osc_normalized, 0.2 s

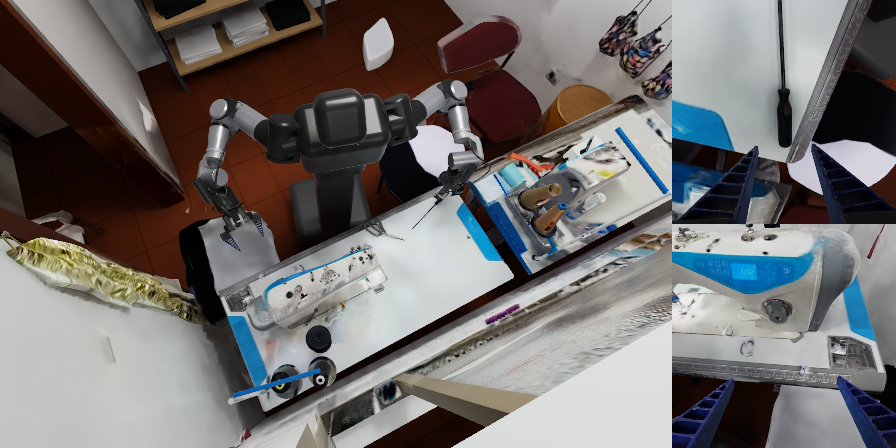R 238 -415 210, 75 32 -58, 37 -93 -3, 103. L 128 468 87, 2 -3 -100, -83 -55 0, 56. Camera 743 -173 1588, -35 7 -93, 20 98 0

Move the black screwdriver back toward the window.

[0.000, 0.000, 0.000, 0.000, 0.000, 0.000, -1.00, 0.006, -0.010, -0.172, -0.003, -0.004, 0.001, -0.07]
